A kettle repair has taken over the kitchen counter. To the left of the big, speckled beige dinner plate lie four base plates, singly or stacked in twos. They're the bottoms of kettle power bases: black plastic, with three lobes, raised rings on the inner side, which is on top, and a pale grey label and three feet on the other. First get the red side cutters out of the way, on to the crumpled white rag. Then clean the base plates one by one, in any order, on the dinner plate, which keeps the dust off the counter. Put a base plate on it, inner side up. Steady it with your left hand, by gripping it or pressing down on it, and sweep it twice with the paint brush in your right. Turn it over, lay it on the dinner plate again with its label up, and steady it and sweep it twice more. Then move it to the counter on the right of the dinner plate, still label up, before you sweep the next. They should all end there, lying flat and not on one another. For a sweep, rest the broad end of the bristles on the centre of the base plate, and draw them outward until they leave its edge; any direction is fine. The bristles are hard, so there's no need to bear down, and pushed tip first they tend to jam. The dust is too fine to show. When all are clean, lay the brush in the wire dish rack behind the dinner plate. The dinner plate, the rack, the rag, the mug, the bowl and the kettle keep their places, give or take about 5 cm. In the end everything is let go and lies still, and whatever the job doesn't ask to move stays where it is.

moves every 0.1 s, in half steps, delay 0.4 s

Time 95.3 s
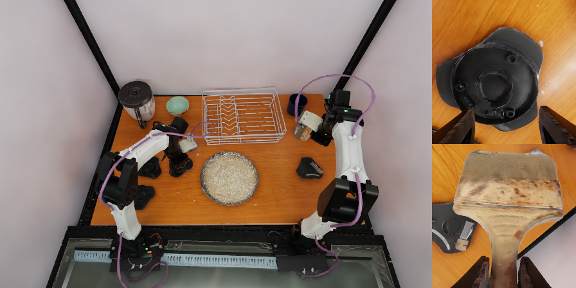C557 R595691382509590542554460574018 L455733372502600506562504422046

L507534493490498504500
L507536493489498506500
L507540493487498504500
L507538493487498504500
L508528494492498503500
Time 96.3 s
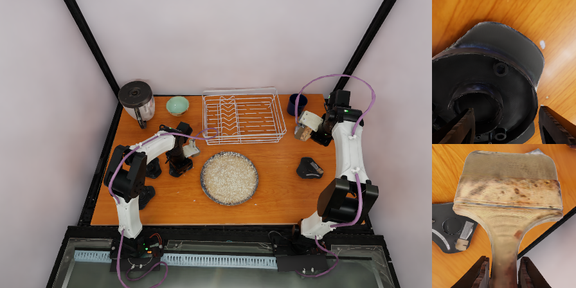C557 R595691382509590542554460574018 L455741370499600499562500422046

L508512500
L507502504
L503502503
hold
hold
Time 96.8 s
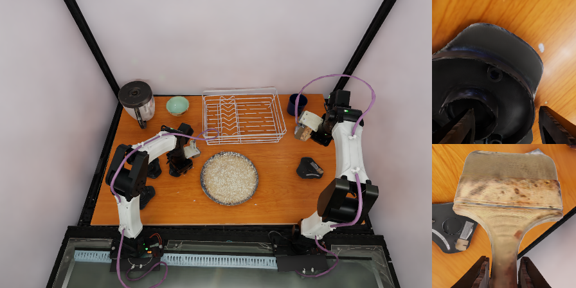C557 R595691382509590542554460574018 L455743370498600497563499422046

hold
hold
L500502497499502499460
L500502497499502499460
L500502497499500499470
L500502497499500499471
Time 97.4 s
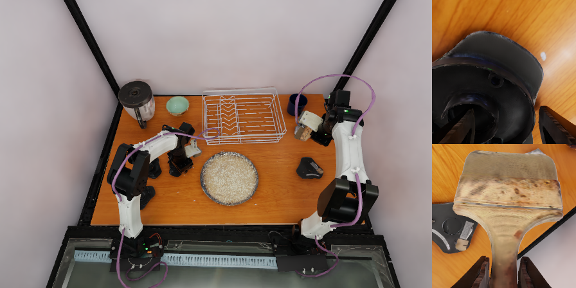C557 R595691382509590542554460574018 L456743371498600497563499423046

L500502497499500499471
hold
L500460497
L501418496
L517388483497500500490
L535368470497498500490
L562390435493496502490
L586412408490492504490
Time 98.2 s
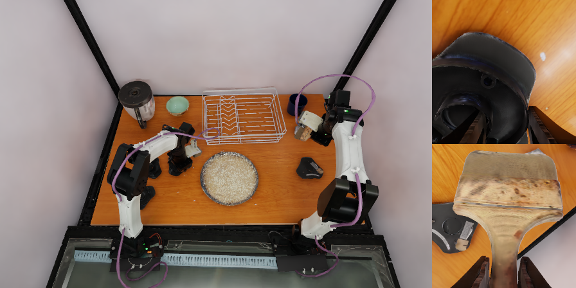C557 R595691382509590542554460574018 L456741371497600496563499423030

L600438391487488504490
L601454389487482504490
L598462398489478503490
L597472402487476504490
L597482405486476506490
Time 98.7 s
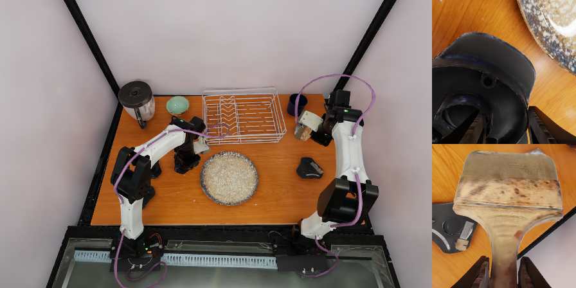C557 R595691382509590542554460574018 L470728362495600492561497421030

L597490402483476509490
L594502402483476509490
L594508405486476509490
L564536428487480507490
L537558453492482506490
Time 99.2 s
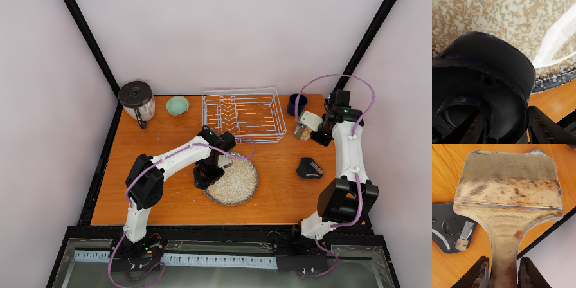C557 R595691382509590542554460574018 L492725343494599486565493424030

L511558480494484503490
L501554499499486501490
L500534503501490499490
L501516504501494499490
L497504503
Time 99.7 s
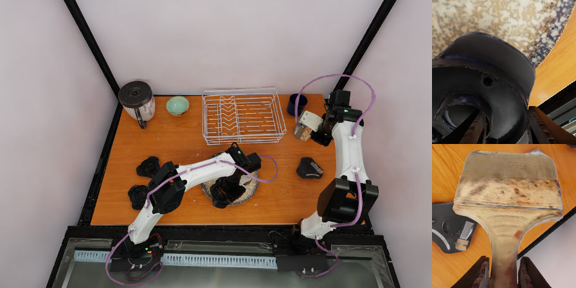C557 R595691382509590542554460574018 L506734329490597478570491429030

L496500501
L496500501500496500514
L494498500500496500511
L493498502500496500511
L494498500
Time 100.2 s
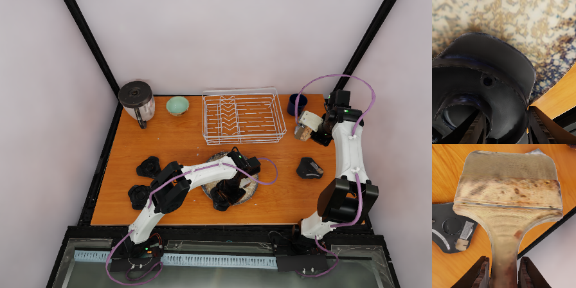C557 R595691382509590542554460574018 L507738329491597478571491430030

L496494501
L497494503
L499462501505498491500
L499432501510500484500
L497412500519506483500
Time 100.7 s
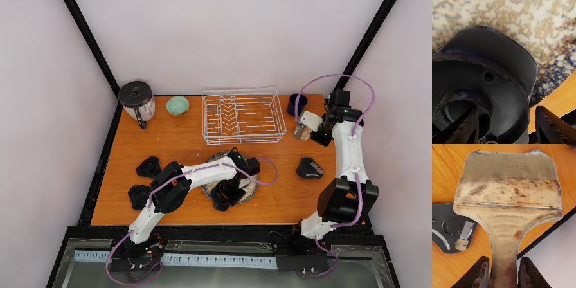C557 R595691382509590542554460574018 L506739329491597478572491431040

L501402499528514480500
L497422494539526488500
L491452492548536499500
L491474486552544506493
L491480492557548510493
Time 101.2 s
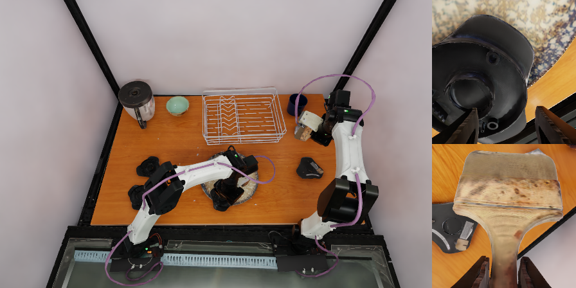C557 R595691382509590542554460574018 L505730329498598482572489432040

L492474500560546507493
L493466507562546504500
L495462509564546503495
L497462509564548503500
L500466508564546503500
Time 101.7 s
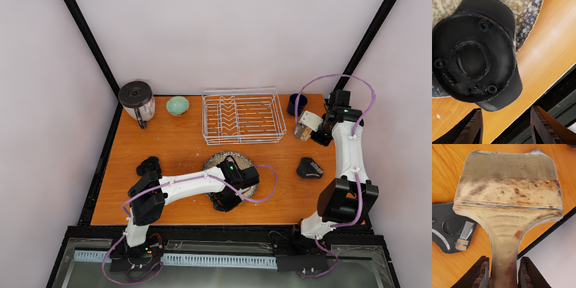C557 R595691382509590542554460574018 L502726324493600506555509417033

L502470510565546502500
L503474508565546499500
L506478508565546496500
L510478507565546493500
L517480505565546490500
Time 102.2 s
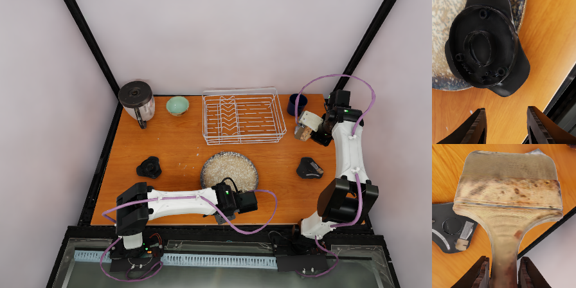C557 R595691382509590542554460574018 L497724321494593537529537412028

L520478502565546487500
L521478501565546485500
L523474500565546485500
L525470497563544483500
L530468495562542482500
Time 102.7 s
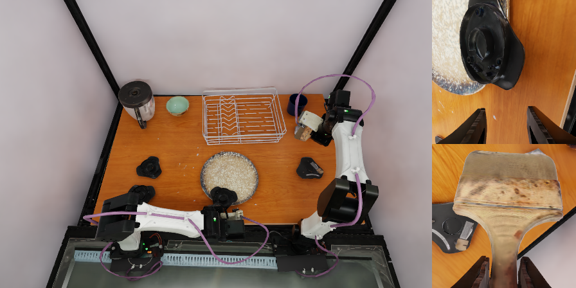C557 R595691382509590542554460574018 L493728318506578562502562422028

L530466492560540480500
L530466492556536482500
L530464492552530481500
L534472502538514481500
L536486512525498483500
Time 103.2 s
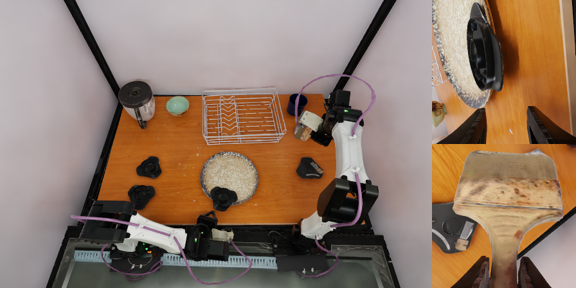C557 R595691382509590542554460574018 L491732316528558576481581445028

L533486512518492484500
L524486509514494488500
L521472507512494487500
L519468507511494486500
L516470507511494488500
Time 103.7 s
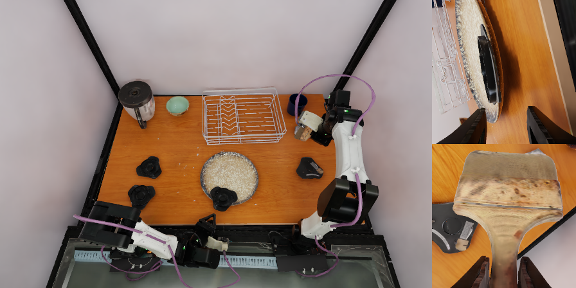C557 R595691382509590542554460574018 L493735315540545580476589461028

L513472507511494491500
L513474507510494493500
L513480504508496494500
L513486501504498496500
L506494500
